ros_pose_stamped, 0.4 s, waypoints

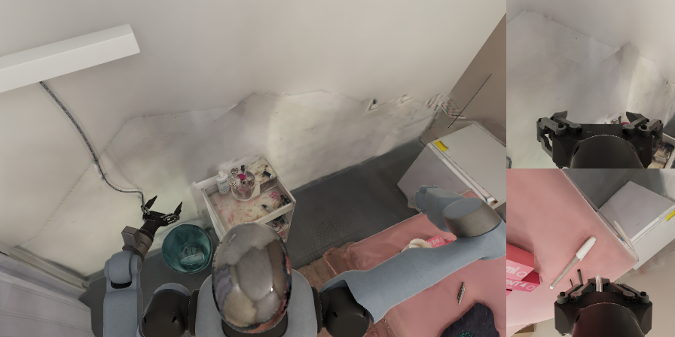R 376 -800 310, 11 -71 -70, 90 -22 37, 9. L 418 317 427, 92 -28 -27, -28 -96 3, 103. Camera -101 -11 1398, 55 1 -83, -2 -100 -2
right_pose: {position: {x: 0.3758, y: -0.8003, z: 0.3101}, orientation: {x: 0.764, y: 0.515, z: -0.164, w: 0.352}}
right_gripper: {position: 0.0092}
left_pose: {position: {x: 0.4179, y: 0.3167, z: 0.4270}, orientation: {x: 0.790, y: -0.106, z: 0.596, w: 0.096}}
left_gripper: {position: 0.1032}

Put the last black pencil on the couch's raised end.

right_pose: {position: {x: 0.3706, y: -0.8077, z: 0.2915}, orientation: {x: 0.773, y: 0.528, z: -0.124, w: 0.329}}
right_gripper: {position: 0.0000}
